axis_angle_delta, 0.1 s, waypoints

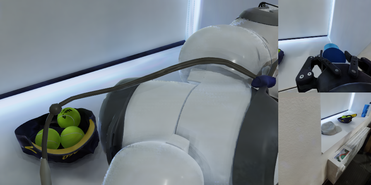R 672 -538 241, 89 -6 -45, -7 -100 0, 77. Camera -123 -2 919, 73 -24 -64, -32 -95 0

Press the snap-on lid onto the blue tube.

position: 4.6 -0.6 -1.2; rotation: 0.27 0.87 -0.41 1.6; gripper: 3.7
